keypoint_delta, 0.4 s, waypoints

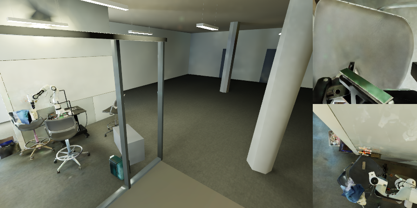R -2775 1307 3184, 10 99 -5, 49 -9 -87, 84. Camera 1611, 0 35 94, 100 0 0

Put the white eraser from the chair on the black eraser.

R422588487539496516437507489
